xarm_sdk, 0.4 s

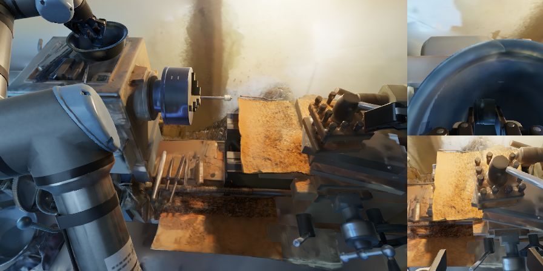R 383 -315 435, 50 -2 -87, -3 -100 0, 88. L 865 431 329, 37 4 -93, 0 -100 -4, 25. Camera 89 -4 758, 63 5 -77, 6 -100 -2
right.set_servo_cartesian([383.0, -315.2, 434.7, 179.9, -29.8, -1.7])
right.set_gripper_position(850)
left.set_servo_cartesian([864.9, 431.3, 329.3, -177.7, -21.9, -0.7])
left.set_gripper_position(245)

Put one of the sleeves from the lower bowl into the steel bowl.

left.set_servo_cartesian([866.4, 431.6, 324.4, -177.7, -21.7, -0.6])
left.set_gripper_position(0)
